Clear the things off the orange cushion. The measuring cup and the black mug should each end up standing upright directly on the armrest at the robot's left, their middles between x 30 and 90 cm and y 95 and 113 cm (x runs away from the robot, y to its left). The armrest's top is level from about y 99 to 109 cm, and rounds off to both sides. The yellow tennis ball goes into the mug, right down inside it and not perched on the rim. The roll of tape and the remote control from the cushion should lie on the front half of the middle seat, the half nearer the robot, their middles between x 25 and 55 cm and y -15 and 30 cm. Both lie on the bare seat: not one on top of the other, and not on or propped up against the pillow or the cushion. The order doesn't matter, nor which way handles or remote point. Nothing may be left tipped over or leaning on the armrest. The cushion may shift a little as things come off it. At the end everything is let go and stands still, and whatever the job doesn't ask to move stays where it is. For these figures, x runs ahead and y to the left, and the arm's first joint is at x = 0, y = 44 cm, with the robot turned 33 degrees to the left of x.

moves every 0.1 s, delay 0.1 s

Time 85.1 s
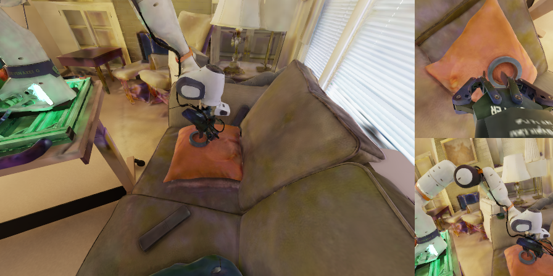C543 R496636388488599499431492572049e428482393

R507516499
R507517499
R506515499
R506513500
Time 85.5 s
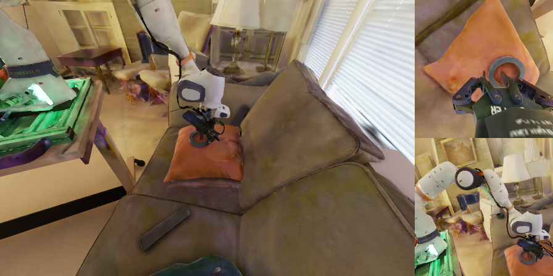C543 R496639388488599499431492572049e428484393

R506510500
R506508500
R506507500
R506507500500500498460
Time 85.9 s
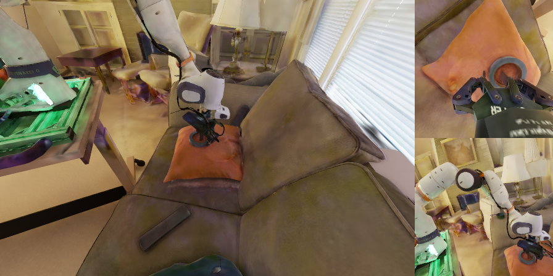C543 R496640388489599499431493572049e428486393

R505506500500500498460
R503505500500500499460
R502503500500500499464
R501501500500500500473
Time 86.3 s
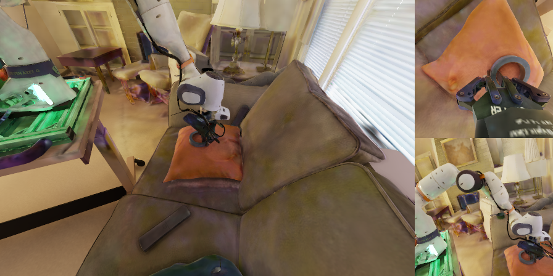C543 R497642388490599499431494572022e428487392

R500499500500500500482
R500499500500500500483
R500499500500500500483
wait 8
R500478495
R499456489500500499490
R497456475500499498490
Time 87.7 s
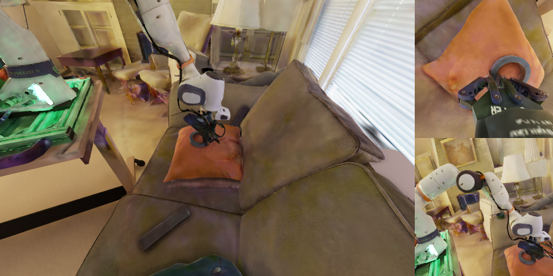C543 R499640387491600499431495572017e428486391

R490461463
R482473454
R480484463
R479492464500497500490
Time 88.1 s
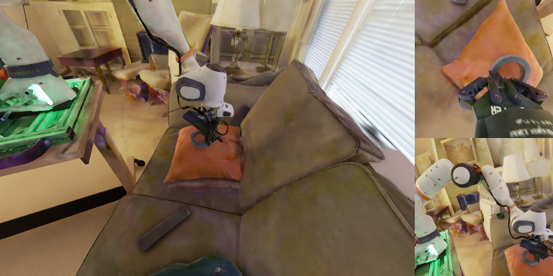C543 R500632377493600499432496573017e428480387

R480495465500497499490
R480496462500496499490
R482494471500497500490
R482494468500497500490
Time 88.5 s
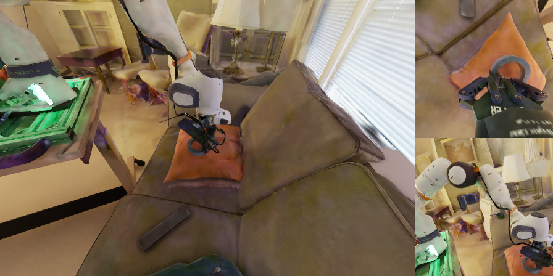C543 R496633363495600498431498572017e427479380

R482496466500497500490
R480497462500496499490
R482497470501496500490
R481499469501497500490
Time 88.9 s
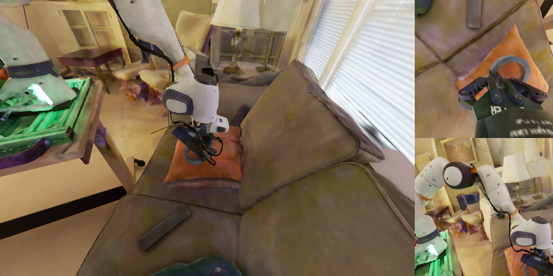C543 R494633354496600498431499572017e426479375

R480501468501497499490
R479504464501497499490
R481504473501497499490
R480505471501497499490
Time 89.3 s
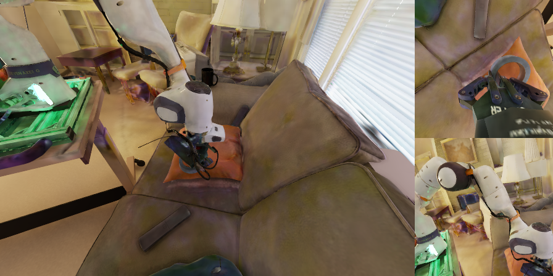C543 R489634341497600498430499572017e425479368

R479507470500496499490
R477508465500496499490
R481507474500497499490
R479507472501497499490
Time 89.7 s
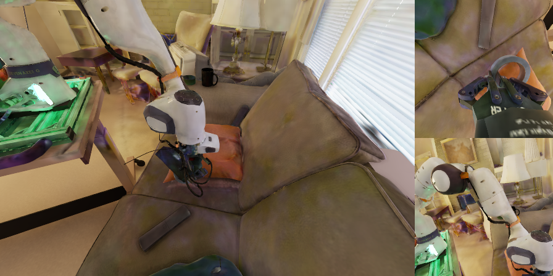C543 R485636332498600497430501571017e423480362

R477508471501497499490
R475508467501496499490
R479507474501497499490
R477507473501497499490
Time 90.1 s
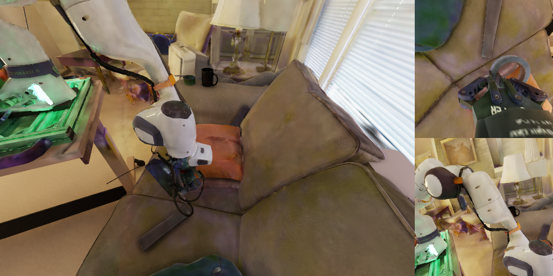C543 R479639320500600498429501571017e420482354

R476508473500497498490
R473509469500496498490
R477507477500497499490
R474507476501497499490
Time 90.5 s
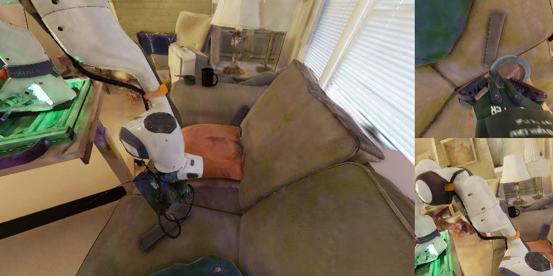C543 R473641311501600497429503570017e417483347

R473507475501497499490
R470508471501496499490
R475507478500496499490
R473508477500497499490
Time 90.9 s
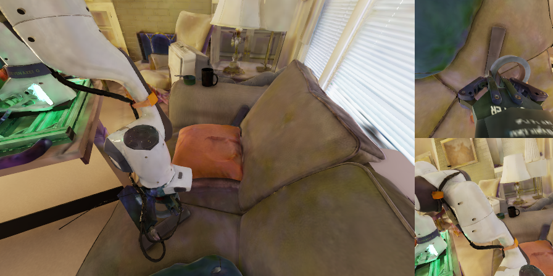C543 R467643303502600498428503570017e414485342

R471509477500497498490
R468509474500496498490
R473507480501497499490
R470507479501497499490
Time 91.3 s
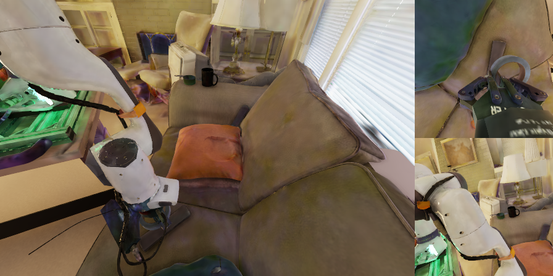C543 R458646293504600497428505569017e408487334

R469508479501497499490
R467509476500496498490
R473508482500496499490
R471508481500497499490
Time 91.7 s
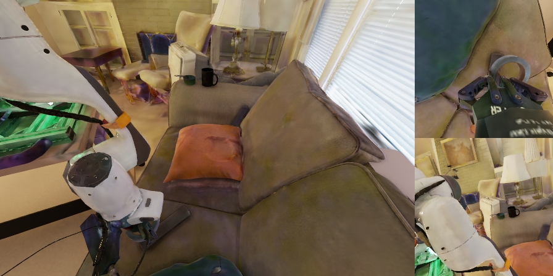C543 R449648285506600497427506569017e402488328

R469509481500497498490
R466510478500496498490e472508477
R472509483501497498490
R470511482501497498490
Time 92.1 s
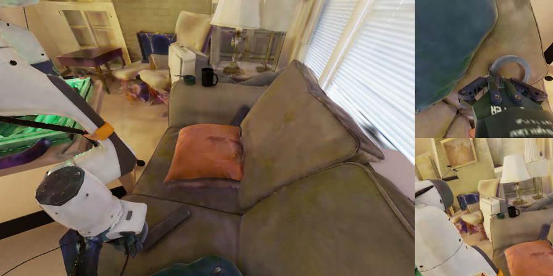C543 R441650279507600497427507568017e396490323

R469513480500497498490
R467516478500496498490
R475514484500496499490
R483522490500497499490
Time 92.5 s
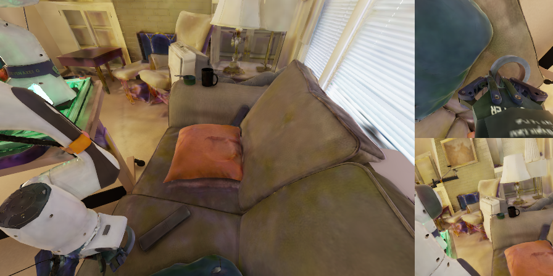C543 R432652273508600498427508568017e389492318

R492527495500497499490
R497531499500497499490
R499531500500497499490
R498527499500497499490
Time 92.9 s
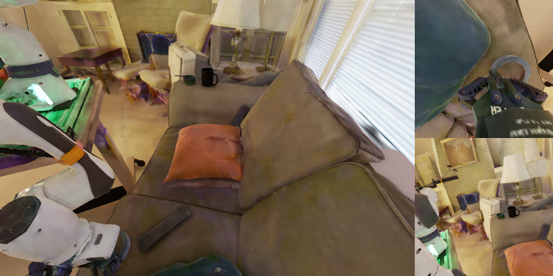C543 R429659271509600498427508568017e385499316

R497523498499497499490
R497518497499497499490
R498516498499497500490
R498515499500497500490
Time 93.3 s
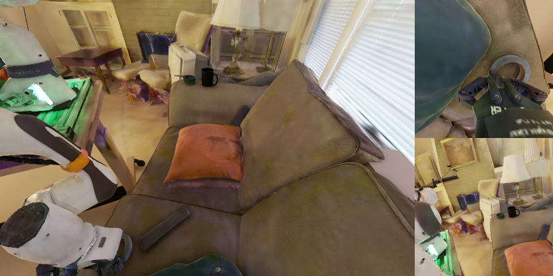C543 R428664270510599498427509567017e384504316

R499514500500497500490
R498513500500497500490
R498512501500497500490
R498509501500497500490
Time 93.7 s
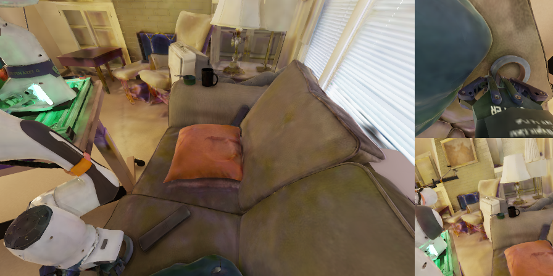C543 R429667270511599497427510567017e384507317

R498507501500497501490
R498505501500497501490
R497504501500497501490
R497504502501497501490
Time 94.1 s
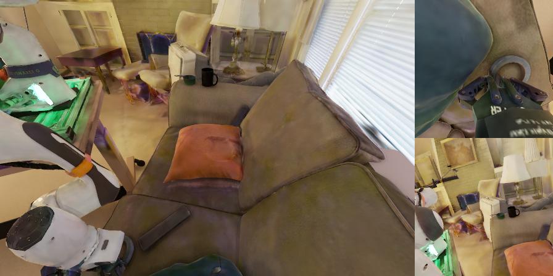C543 R429667270511599497427510567017e384508317

R497504503501497501490
R497504503501497501490
R497504502
R497504502
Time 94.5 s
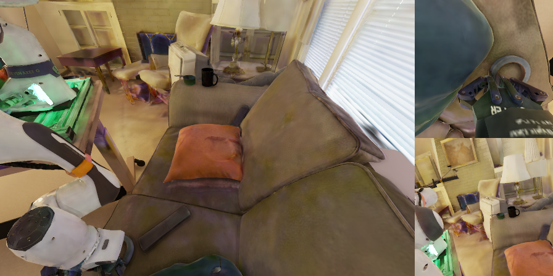C543 R429667270511599498425510566017e384508317

R497504501
R497504501
R496503501
R496503501
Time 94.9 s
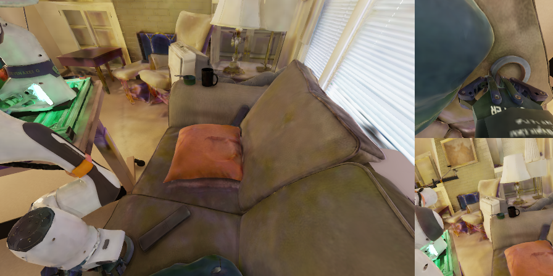C543 R429668270510599498425509565017e384508317

R498501500500501500490
R500499499499502500490
R500499499499502500526
R500499499499502500526
R500499499499502500526
R500499499499502500524
